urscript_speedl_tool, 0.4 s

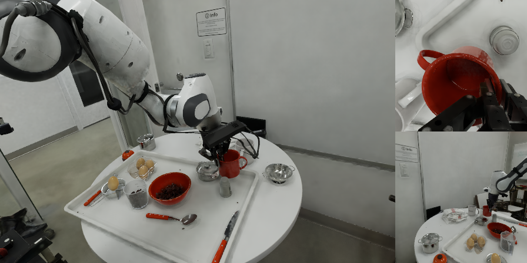R 19 470 685, 14 99 6, -89 15 -44, 9. Camera 585, -6 43 90, 99 13 0

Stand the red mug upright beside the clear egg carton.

speedl(in_tool([-0.013, 0.003, -0.056, 0.00, 0.01, 0.03]), a=5)
rq_move(254)
